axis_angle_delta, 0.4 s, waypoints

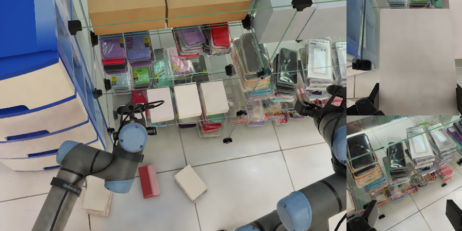R 316 -504 664, 60 -30 -75, -45 -90 0, 88. L 420 20 385, 39 0 -92, 0 -100 0, 85. Camera -3 -5 1527, 38 -10 -92, -16 -99 4

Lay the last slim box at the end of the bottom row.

right position: 0.0 0.0 0.0; rotation: 0.18 0.47 -0.86 0.1
left position: 3.5 0.0 -1.6; gripper: 7.0
